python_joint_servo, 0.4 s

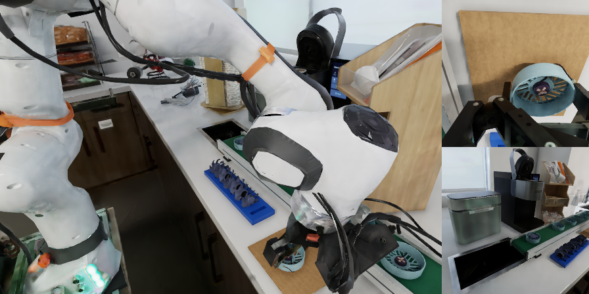R joints -24 12 -22 -128 21 124 -148, 361 -306 30, -1 33 -95, -100 5 3, 66. Camera 95 -566 488, 41 77 -48, 85 -52 -10
arm.servo_j([-0.417, 0.212, -0.384, -2.239, 0.361, 2.165, -2.577])
arm.gripper.move(0.066)

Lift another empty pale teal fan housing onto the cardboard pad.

arm.servo_j([-0.425, 0.235, -0.375, -2.234, 0.402, 2.183, -2.624])
arm.gripper.move(0.026)
